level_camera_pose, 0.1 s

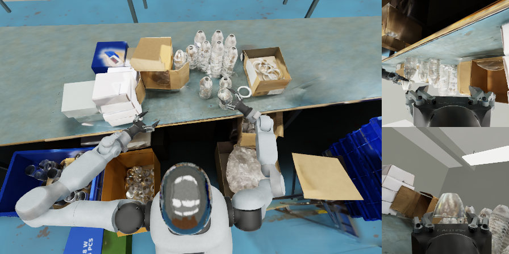R 166 1012 707, -78 -23 59, 63 -33 71, 73. L -228 1015 561, 61 27 74, -78 5 62, 93. Camera 1166, -2 90 44, 100 2 0
R542753427422477559563467571073 L443754390561527574422505562093

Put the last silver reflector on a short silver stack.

R546754429422475557561486578058
